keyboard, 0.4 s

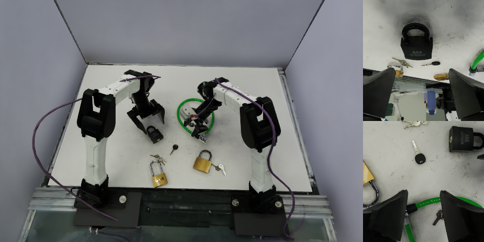R 28 833 474, -67 63 -40, -58 -11 81, 51. L -135 858 508, 15 97 -21, 81 0 58, 89. Camera 925, 0 85 53, 100 1 0

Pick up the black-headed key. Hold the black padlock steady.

R> a47 f29 s9 q11 l5 x3
